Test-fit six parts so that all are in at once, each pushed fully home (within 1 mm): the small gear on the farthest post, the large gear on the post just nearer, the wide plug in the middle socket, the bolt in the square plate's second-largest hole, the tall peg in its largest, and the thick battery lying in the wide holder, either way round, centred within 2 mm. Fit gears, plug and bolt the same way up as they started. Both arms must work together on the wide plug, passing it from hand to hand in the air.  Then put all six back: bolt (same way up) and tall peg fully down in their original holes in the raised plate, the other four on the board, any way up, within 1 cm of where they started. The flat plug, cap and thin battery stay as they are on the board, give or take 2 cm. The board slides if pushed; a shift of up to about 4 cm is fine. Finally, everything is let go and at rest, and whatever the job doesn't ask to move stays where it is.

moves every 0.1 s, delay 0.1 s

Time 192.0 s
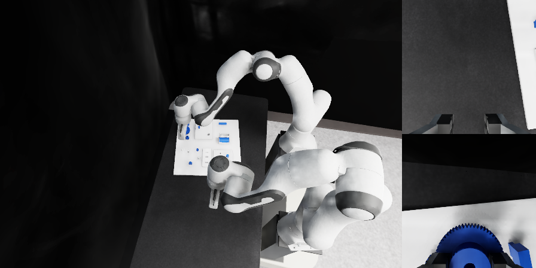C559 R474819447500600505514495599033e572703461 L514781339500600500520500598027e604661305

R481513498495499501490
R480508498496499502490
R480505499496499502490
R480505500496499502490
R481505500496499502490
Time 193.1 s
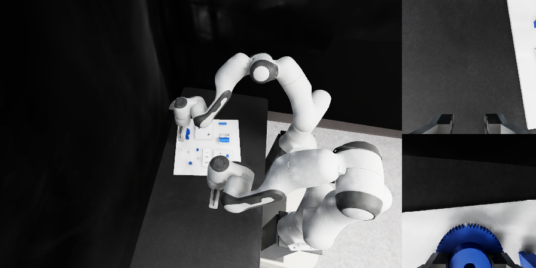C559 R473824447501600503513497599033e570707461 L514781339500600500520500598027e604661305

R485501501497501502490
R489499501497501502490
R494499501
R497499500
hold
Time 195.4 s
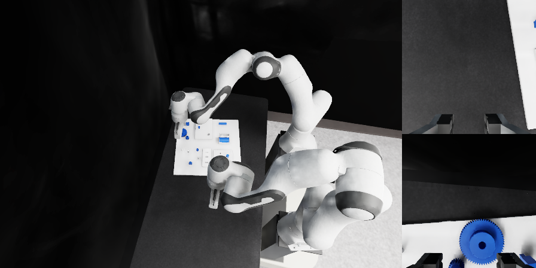C559 R470812442497600496511505599046e573703463 L514781339500600500520500598027e604661305

R588490460505490498484
R593493460505490498495
R595493462506490499509
R594493463507490499500
R593493465508490499500
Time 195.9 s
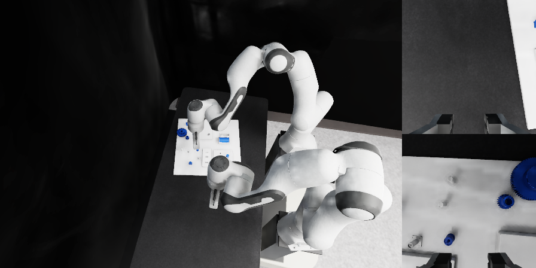C559 R494810423499600493495507600031e582689459 L514781339500600500520500598027e604661305

R589494468508491500500
R585495472509491501500
R576497479509493501500
R569498484509493501500
R557500491508495501500
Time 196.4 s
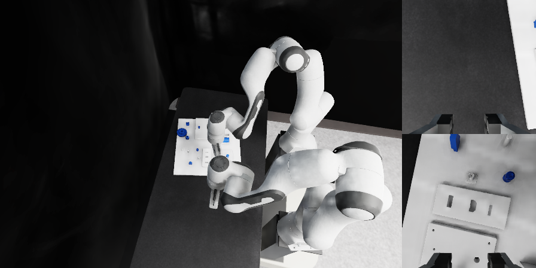C559 R519809405501600492482508598031e591678451 L514781339500600500520500598027e604661305

R549502496508496501500
R539506502508498501500
R533509505508498501500
R525511508507499502500
R519512509507500502500
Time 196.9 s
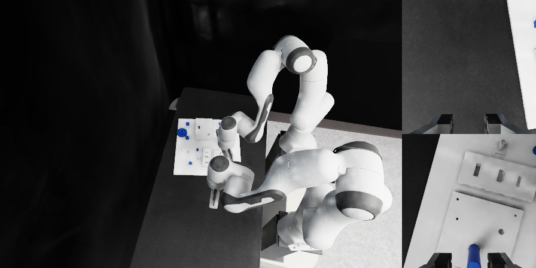C559 R531810399501600494477506597031e594675446 L514781339500600500520500598027e604661305

R516510510507501501500
R514507510506501501500
R513505509505501501500
R512504509505500501500
R512504509505500501500
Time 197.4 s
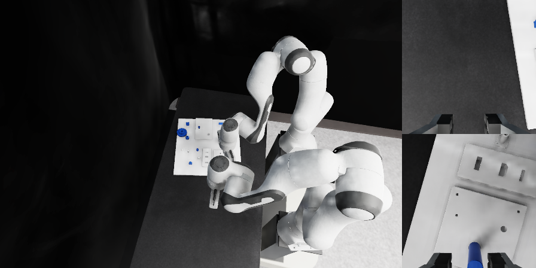C559 R532812399501600495477505597031e593675446 L514781339500600500520500598027e604661305

R513504509505500501500
R512502508505501501500
R508500506504501501500
R504497504503500501500
R501496503
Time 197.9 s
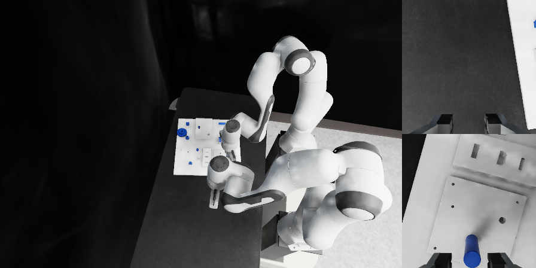C559 R536814400501600498477502597031e593675445 L514781339500600500520500598027e604661305

R499497502
hold
hold
hold
R501501498
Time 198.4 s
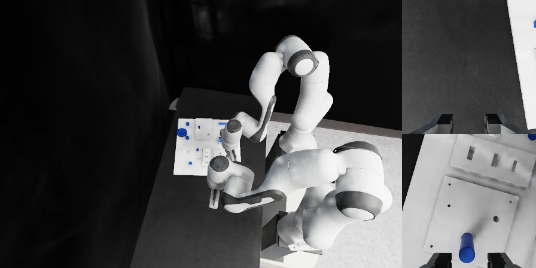C559 R535813401499600500476500597031e594673443 L514781339500600500520500598027e604661305

R500501498
R500501498
R500501498
R500501498
R500501498
hold
R501507498
R501512498
R501518498
R500523498
R499525498
R496524498
R493520498
